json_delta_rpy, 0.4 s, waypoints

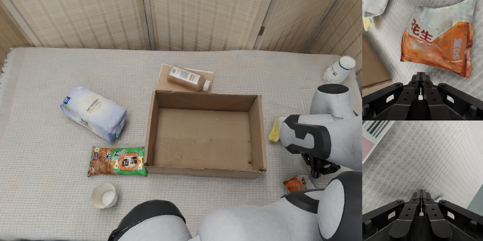R 412 -468 31, -46 -20 -87, -68 -55 49, 1. L 322 -361 30, 53 26 -81, -65 -49 -58, 1. Camera 215 -27 876, 41 1 -91, 2 -100 0

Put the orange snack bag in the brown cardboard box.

{"right": {"position": {"x": -7.1, "y": 19.7, "z": -0.3}, "rotation": {"roll": 0.1, "pitch": -0.3, "yaw": -1.1}, "grip": 0.00}, "left": {"position": {"x": 11.0, "y": -19.6, "z": 0.2}, "rotation": {"roll": -0.9, "pitch": -0.4, "yaw": 0.9}, "grip": 0.00}}
